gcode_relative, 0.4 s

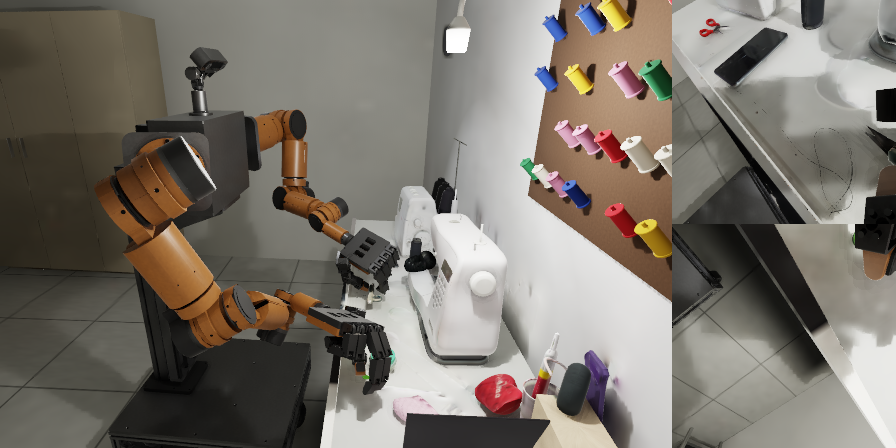R 439 -439 47, 7 -30 -95, -21 93 -31, 71, tips -96 -70 152, -117 -142 154, -94 -162 152, -38 -90 42, -19 -109 34. L 462 5 44, 10 30 -95, 99 -7 9, 10, tips -102 81 142, -95 111 139, -51 99 132, -37 91 43, -19 109 34. Camera 456 -1215 715, -10 93 -34, 99 10 0

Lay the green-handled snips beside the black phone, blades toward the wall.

T1 G91 G1 X0.0 Y0.0 Z0.0 A0.0 B0.0 C0.0 S70.1
T2 G91 G1 X5.3 Y9.6 Z0.0 A1.4 B-0.3 C-1.4 S8.3
